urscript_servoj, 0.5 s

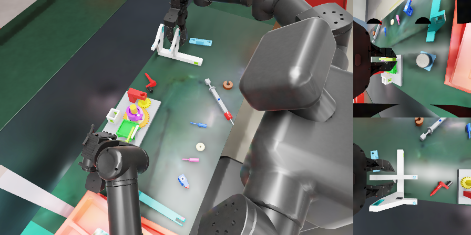R joints -73 -57 81 -50 4 -12 78, 534 -490 80, 0 -1 -100, 99 14 0, 41. L joints -34 35 -43 -117 165 -64 75, 439 81 81, 7 -53 -84, 99 13 0, 12. Camera 101 321 886, 25 -46 -85, -88 -47 0
servoj([-1.2703, -0.9863, 1.4174, -0.8799, 0.0706, -0.2178, 1.3686]) # right
rq_move(158) # right
servoj([-0.5995, 0.6162, -0.7458, -2.0497, 2.8713, -1.1195, 1.3043]) # left
rq_move(226) # left

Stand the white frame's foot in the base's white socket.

servoj([-1.2513, -0.9631, 1.4278, -0.8418, 0.0717, -0.2326, 1.3394]) # right
rq_move(155) # right
rq_move(255) # left
